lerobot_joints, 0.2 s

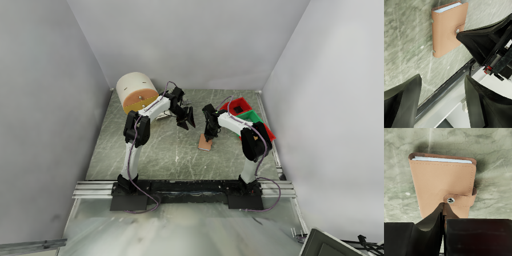R joints 29 106 72 -46 0 40, 290 -118 48, 16 10 -98, -20 -97 -13, 0. L joints -28 128 108 -57 40 -25, 340 -13 112, -13 -67 -73, -8 -73 68, 49. Camera -188 9 956, 52 -3 -85, -1 -100 3
{"right_j1.pos": 29.0, "right_j2.pos": 105.6, "right_j3.pos": 71.5, "right_j4.pos": -46.0, "right_j5.pos": -0.2, "right_j6.pos": 40.3, "right_grip.pos": 0, "left_j1.pos": -28.4, "left_j2.pos": 128.3, "left_j3.pos": 108.5, "left_j4.pos": -56.6, "left_j5.pos": 39.6, "left_j6.pos": -25.0, "left_grip.pos": 57}

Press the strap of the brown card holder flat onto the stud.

{"right_j1.pos": 28.9, "right_j2.pos": 105.6, "right_j3.pos": 71.2, "right_j4.pos": -47.2, "right_j5.pos": 0.2, "right_j6.pos": 40.6, "right_grip.pos": 0, "left_j1.pos": -28.4, "left_j2.pos": 129.2, "left_j3.pos": 109.3, "left_j4.pos": -56.9, "left_j5.pos": 39.6, "left_j6.pos": -25.0, "left_grip.pos": 57}
